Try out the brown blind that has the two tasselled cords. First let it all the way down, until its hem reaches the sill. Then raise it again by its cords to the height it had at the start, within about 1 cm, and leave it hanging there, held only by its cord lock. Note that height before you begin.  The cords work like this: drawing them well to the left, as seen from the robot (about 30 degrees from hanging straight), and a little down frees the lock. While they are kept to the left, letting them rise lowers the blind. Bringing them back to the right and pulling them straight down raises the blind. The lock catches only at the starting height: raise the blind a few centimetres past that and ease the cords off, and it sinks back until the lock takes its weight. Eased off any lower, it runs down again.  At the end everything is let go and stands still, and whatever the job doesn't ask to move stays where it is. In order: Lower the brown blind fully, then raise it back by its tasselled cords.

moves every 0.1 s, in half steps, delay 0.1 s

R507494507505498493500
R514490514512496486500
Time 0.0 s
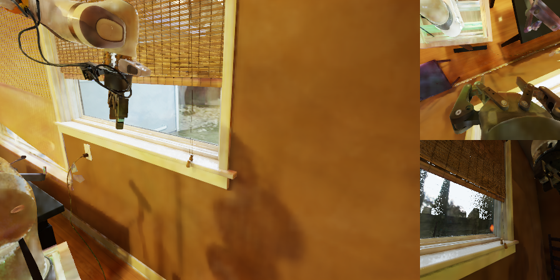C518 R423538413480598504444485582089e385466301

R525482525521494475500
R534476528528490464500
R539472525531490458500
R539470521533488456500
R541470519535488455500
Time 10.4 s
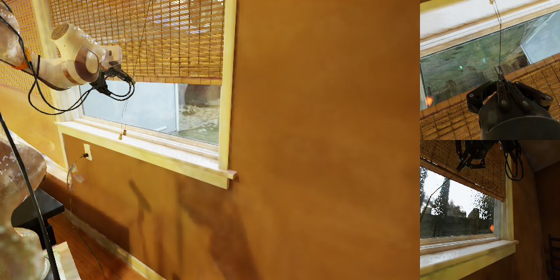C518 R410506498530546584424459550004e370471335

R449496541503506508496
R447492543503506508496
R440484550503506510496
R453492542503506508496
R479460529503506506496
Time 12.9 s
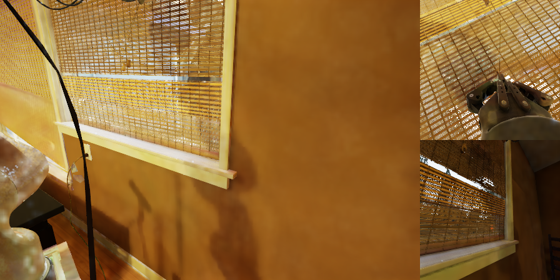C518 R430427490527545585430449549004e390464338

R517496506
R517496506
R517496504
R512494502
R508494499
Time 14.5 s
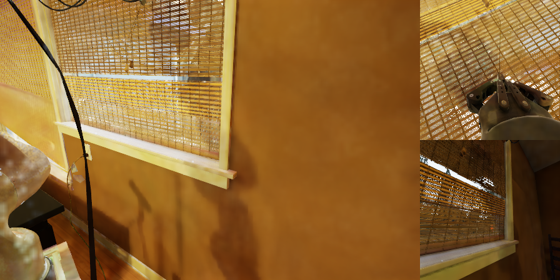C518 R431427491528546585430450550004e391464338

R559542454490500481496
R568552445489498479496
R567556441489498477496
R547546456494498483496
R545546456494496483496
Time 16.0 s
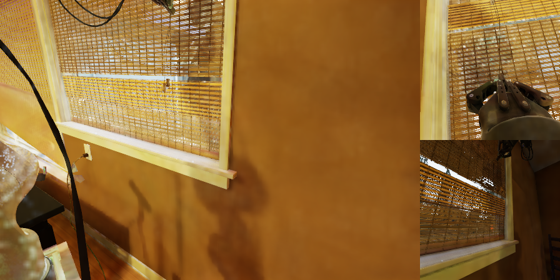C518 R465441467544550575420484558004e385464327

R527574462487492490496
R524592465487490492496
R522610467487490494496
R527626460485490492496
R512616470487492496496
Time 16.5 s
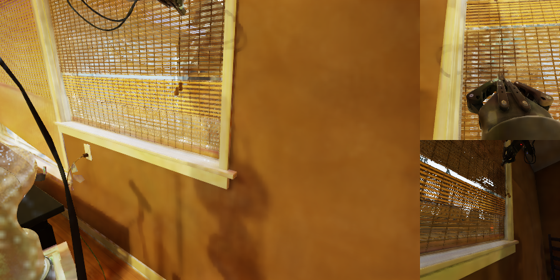C518 R476444459549549572419495558004e384464324

R499632478490492499496
R488646483490492503496
R486662484490492503496
R482644484490492503496
R478622487491492505496
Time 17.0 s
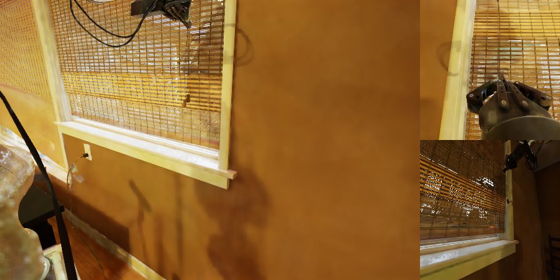C518 R481455456550548572418500558004e382464321

R474628487491492505496
R474644489493492505496
R474664489493492505496
R474646489493492505496
R474624487491492505496
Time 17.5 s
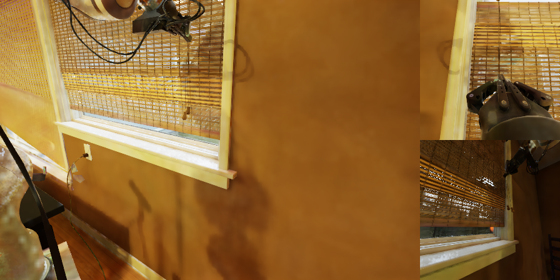C518 R481467456550548572418500557004e381465319

R474628485491494505496
R474644485491494505496
R474664485491494505496
R474646485491494505496
R474624485491494505496
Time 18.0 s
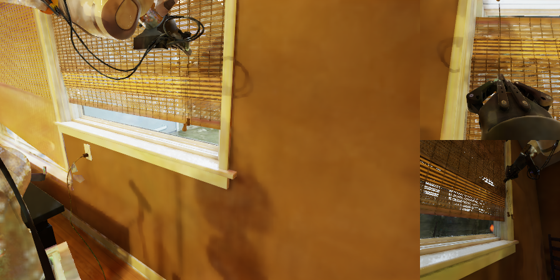C518 R481478455550548572418500557004e380465318

R474630487491494505496
R474646487491492505496
R474666485493492505496
R474648487491494505496
R476626489491494505496
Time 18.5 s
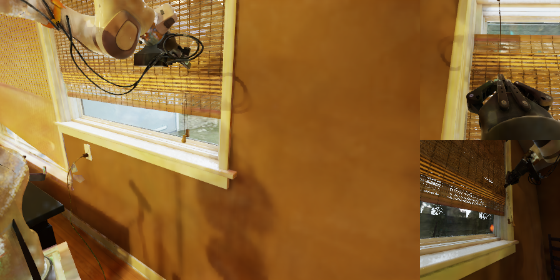C518 R480490455550548572418500557004e381465317

R476630487491494505496
R476644487491494505496
R476662487491494505496
R478644487491494505496
R478626487491494505496
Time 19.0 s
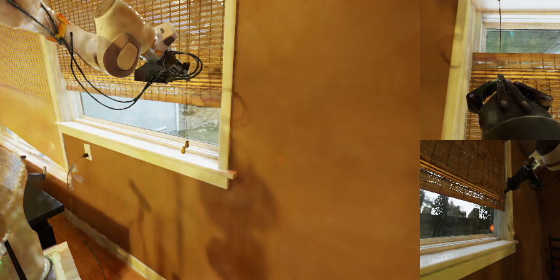C518 R480501455550547573418500557004e384464317

R478622485491494505496
R478622485489494505496
R476624483489494505496
R476622483489496505496
R476616483489496505496
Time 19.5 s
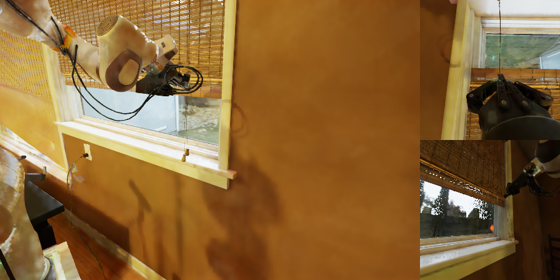C518 R480509455550547573418499557004e388463318

R478610483489496505496
R477606481489496505496
R477604481489496505496
R477602481489496505496
R477602481489496505496
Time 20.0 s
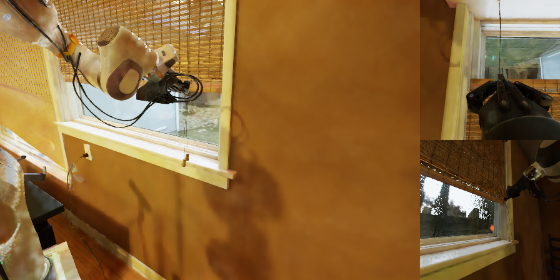C518 R480515455550547573418499557004e391462320

R477596481489496505496
R477590479489496505496
R477584479489496505496
R475580479488496503496
R475580479488496503496
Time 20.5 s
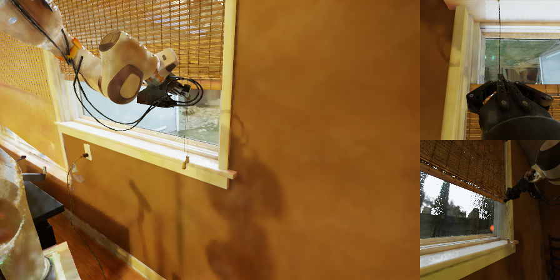C518 R480517455549547573417499556004e393462320

R475578479488496503496
R479572480488496503496
R486556484490498503496
R495532491494498503496
R499512496
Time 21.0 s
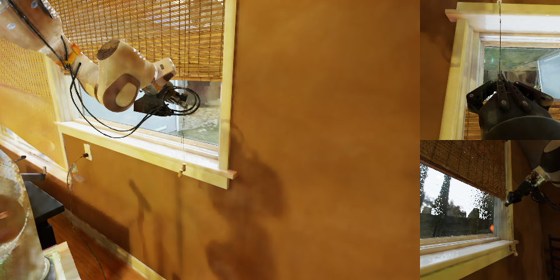C518 R477526453547551572417499555004e394462320

hold
R501492504
R501490504
R501490504
R501490504
R501490504
R501490504
R501490504
R501490504
R501492504
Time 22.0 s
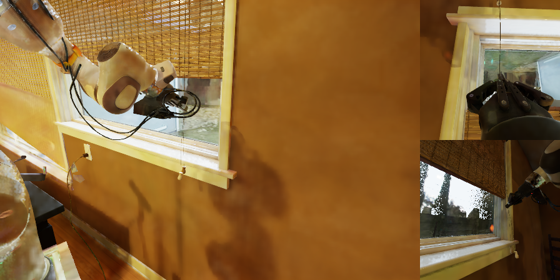C518 R477528452547552572416500555004e394462320

R500494502
R500496502
hold
hold
hold
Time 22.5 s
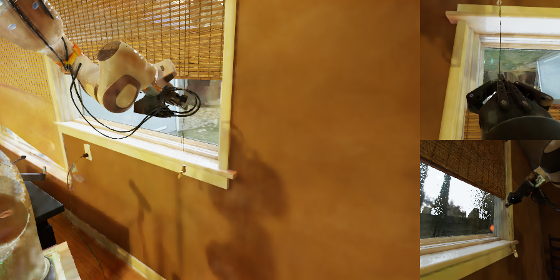C518 R477527453547551572416500555004e394462320

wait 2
R505488507500500498496
R512476517
R517462524502500498496
R522454529503500496496
R520460530
R520466528
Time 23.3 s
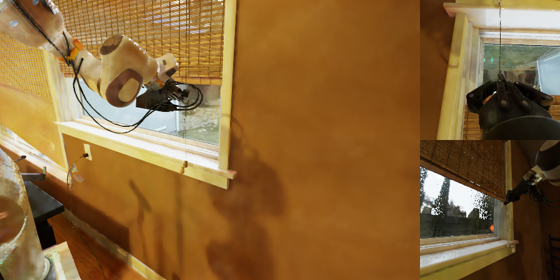C518 R478521455547550573416499554004e394462320

R515480520
R512484515
R507484511
R505482509
R505482507
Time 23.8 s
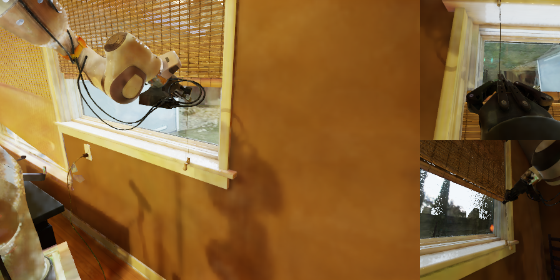C518 R480520457547550573416500554004e394462322

R503482506
R501482506
R499482504
R500482502506502499496
R500482502
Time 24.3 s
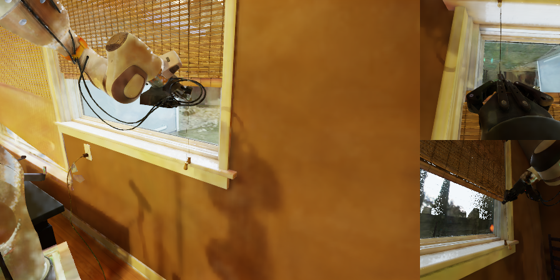C518 R480520458547551572416501554004e394462323

R502482500
R502482500
R502482502
R502482500
R502482500
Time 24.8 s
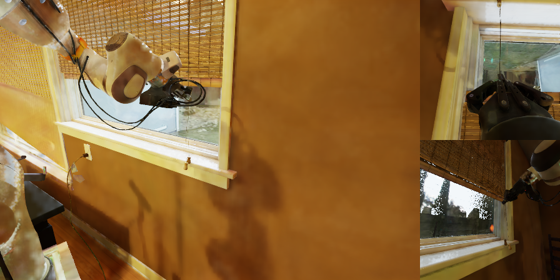C518 R480520458547551572416500554004e394462323

R502482502504502498516
R502482500504500498516
R500486500504500498514
R495534491492498503505
R492566487487498506500
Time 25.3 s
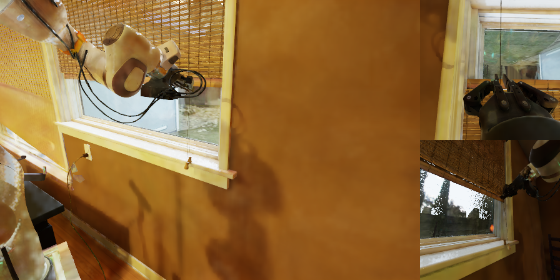C518 R481509460550543575417499555020e394462323

R493570489487498508500
R493556493489498505500
R494534497492498503500
R496514501
hold
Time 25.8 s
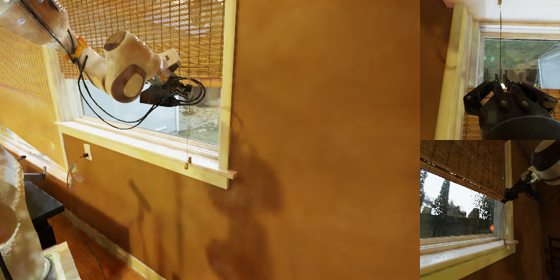C518 R481518458548549573417500555020e394462323

R500496502
R490484485500500498540
R480472468500500500540
R469460447500500500540
R461452434502500500540
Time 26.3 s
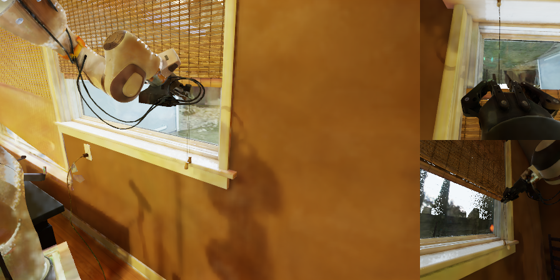C518 R479518458547549573416500554037e393462321

R459454429502502500540
R461462430502502500538
R468472440502504502529
R473480447502504504520
R480484456502504504511
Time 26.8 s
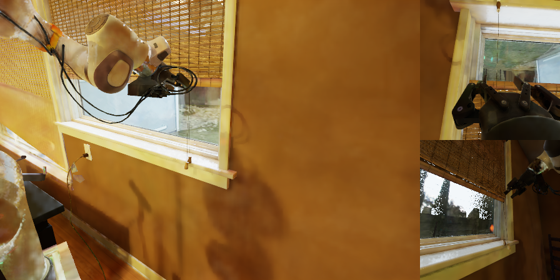C518 R474511449548549573416502554082e383465312

R483486464504504503500
R486486468505504505500
R486488470505504505500
R486488472505502505500
R486486472505502505500
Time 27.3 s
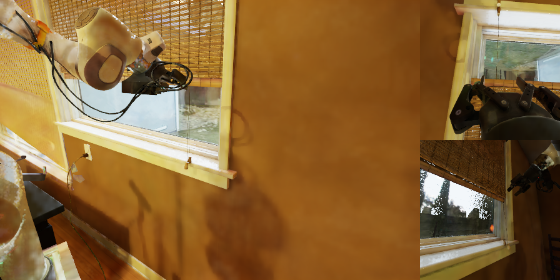C518 R471508445548549573416503554089e379467307

R487490477505502505500
R490492481505502505500
R492496485504504503500
R495496489505504505500
R497498488505504505500
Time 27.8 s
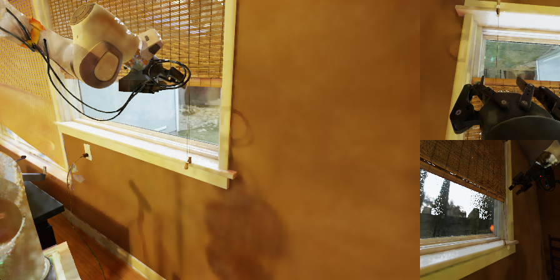C518 R470507443548549573416503554089e377468305

R497496490505504505500
R497496490
R497498492
R498498496
hold
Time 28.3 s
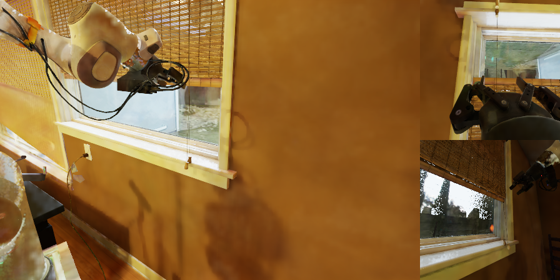C518 R470507442548549573417500555089e376469304

hold
hold
hold
hold
hold
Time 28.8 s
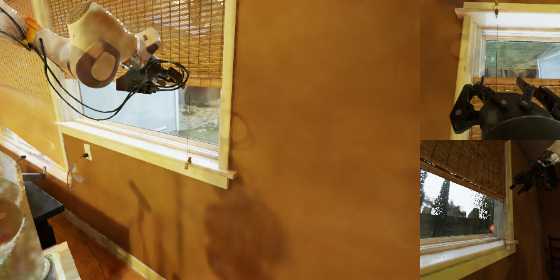C518 R470507442548548573417500555089e376469303

hold
hold
hold
hold
hold
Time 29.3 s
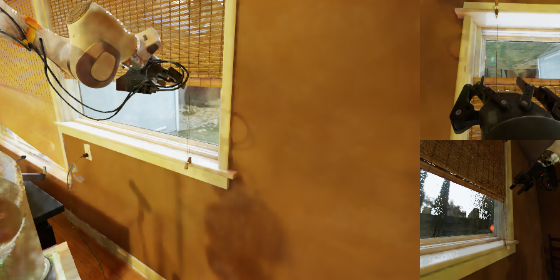C518 R470507442548548573417500555089e376469303

hold
hold
hold
hold
hold
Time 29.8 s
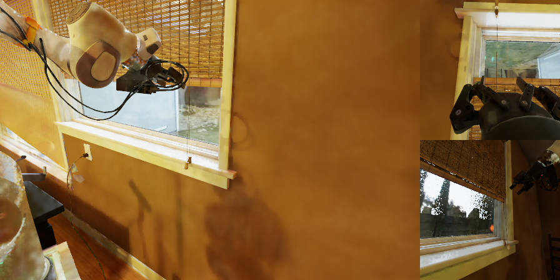C518 R470507442548548573417500555089e376469303

done
